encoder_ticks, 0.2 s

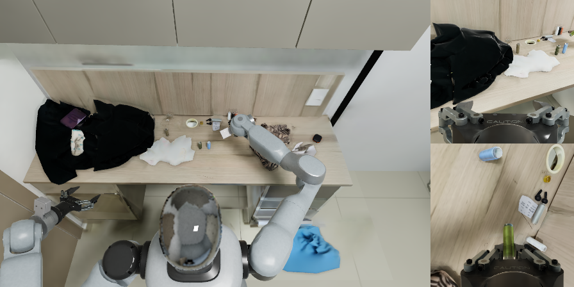R joints 26 54 -62 76 -14 -19 -55, 719 -165 87, 58 4 -81, 73 41 54, 19. L joints 137 -50 -113 -122 -59 30 45, 298 460 200, 77 -28 -58, -35 -94 -1, 101. Camera -137 -37 1195, 56 -2 -83, -1 -100 2
2344,2665,1348,2915,1891,1829,1426,19,3608,1475,768,663,1382,2392,2559,101

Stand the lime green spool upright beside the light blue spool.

2350,2669,1322,2986,1800,1817,1399,12,3608,1475,768,663,1382,2392,2559,101
